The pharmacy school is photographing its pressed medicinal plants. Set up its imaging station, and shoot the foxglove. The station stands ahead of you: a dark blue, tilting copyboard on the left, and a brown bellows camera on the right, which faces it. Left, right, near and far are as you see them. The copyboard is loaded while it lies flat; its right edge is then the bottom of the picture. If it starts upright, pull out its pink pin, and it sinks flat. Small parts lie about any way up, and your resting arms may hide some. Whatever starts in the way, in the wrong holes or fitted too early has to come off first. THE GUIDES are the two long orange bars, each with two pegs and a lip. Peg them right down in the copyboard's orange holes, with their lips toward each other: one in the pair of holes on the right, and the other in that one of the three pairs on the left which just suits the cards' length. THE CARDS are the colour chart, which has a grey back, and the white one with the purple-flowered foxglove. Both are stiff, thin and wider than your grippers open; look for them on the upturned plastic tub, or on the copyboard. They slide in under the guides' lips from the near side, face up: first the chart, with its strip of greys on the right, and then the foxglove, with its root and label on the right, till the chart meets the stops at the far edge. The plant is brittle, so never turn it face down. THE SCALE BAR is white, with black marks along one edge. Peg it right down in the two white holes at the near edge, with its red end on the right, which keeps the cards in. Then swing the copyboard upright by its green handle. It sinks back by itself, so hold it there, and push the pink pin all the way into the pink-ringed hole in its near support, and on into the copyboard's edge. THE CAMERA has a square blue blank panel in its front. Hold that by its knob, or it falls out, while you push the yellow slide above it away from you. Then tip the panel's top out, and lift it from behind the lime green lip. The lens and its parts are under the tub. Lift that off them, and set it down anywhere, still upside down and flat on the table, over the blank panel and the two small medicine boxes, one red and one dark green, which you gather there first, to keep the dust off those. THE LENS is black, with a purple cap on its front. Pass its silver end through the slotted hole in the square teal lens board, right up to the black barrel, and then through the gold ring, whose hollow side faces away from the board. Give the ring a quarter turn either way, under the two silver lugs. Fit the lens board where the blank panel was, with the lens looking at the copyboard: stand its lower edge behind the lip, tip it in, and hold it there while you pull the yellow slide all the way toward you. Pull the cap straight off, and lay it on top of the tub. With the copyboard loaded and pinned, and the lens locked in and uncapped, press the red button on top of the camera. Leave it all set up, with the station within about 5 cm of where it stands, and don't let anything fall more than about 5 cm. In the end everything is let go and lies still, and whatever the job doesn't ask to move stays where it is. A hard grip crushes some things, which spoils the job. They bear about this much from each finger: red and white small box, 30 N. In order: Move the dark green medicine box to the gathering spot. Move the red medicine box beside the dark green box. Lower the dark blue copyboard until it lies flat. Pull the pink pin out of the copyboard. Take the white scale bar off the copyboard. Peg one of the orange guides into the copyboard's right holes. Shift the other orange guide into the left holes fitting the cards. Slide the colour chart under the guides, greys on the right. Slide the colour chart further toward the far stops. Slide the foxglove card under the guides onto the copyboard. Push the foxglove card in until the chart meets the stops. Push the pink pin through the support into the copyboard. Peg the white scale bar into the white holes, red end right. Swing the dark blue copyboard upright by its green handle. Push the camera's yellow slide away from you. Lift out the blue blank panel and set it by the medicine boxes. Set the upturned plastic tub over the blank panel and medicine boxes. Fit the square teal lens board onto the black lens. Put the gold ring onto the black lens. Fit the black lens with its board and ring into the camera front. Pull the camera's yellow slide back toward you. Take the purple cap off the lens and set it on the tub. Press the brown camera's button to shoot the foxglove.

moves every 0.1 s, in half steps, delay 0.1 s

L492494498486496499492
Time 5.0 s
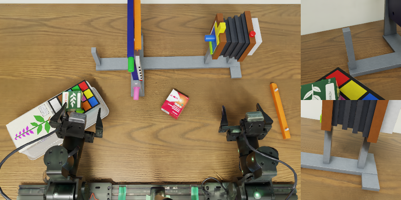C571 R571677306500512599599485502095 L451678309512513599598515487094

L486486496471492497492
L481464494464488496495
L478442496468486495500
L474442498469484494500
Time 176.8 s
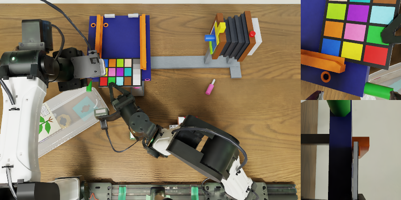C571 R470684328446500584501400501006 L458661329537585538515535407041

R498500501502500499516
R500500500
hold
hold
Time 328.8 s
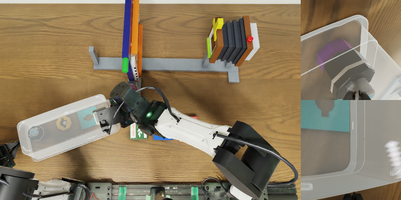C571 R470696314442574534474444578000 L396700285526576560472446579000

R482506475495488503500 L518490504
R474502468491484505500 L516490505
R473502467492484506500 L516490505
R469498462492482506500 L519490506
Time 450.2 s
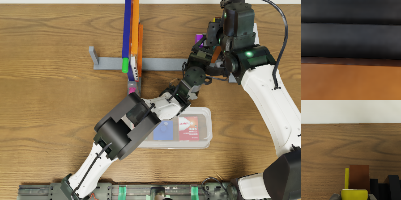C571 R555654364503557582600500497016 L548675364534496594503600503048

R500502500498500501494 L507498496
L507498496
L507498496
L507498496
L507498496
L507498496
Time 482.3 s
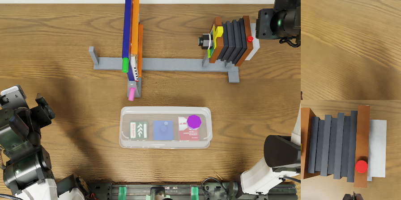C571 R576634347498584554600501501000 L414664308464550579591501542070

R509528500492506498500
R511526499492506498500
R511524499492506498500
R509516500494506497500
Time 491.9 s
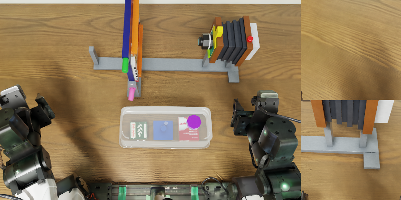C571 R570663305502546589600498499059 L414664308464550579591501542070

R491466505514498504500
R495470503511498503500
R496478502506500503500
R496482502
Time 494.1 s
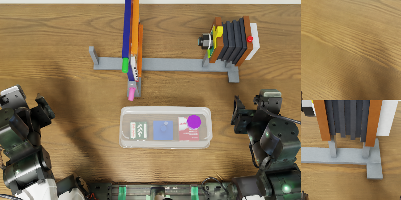C571 R569658306501541591600500499059 L414664308464550579591501542070

done
